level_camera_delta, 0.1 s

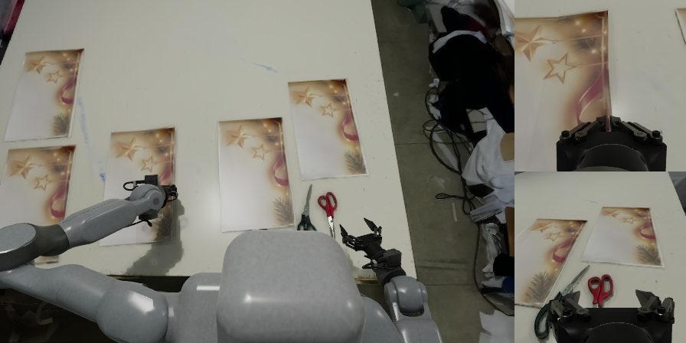R 329 1087 254, -22 59 77, 97 3 26, 89. L -336 1190 420, -3 87 49, 100 -1 8, 9. Camera 1233, 0 93 38, 100 0 0

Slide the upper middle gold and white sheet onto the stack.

L538500505500501500491
